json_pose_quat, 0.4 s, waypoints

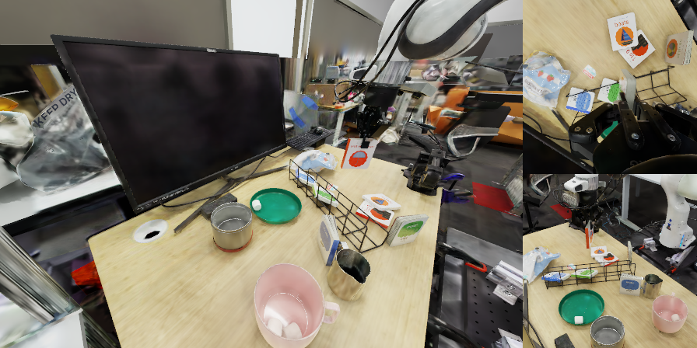R 488 -97 241, 1 2 -100, -71 70 0, 14. Camera 356 515 444, 58 -63 -51, -73 -68 1
{"arm": {"position": [0.488, -0.097, 0.241], "rotation": [0.009, -0.385, 0.923, 0.005], "gripper": 0.014}}

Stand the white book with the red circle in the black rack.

{"arm": {"position": [0.488, -0.023, 0.234], "rotation": [0.001, -0.256, 0.967, -0.002], "gripper": 0.000}}
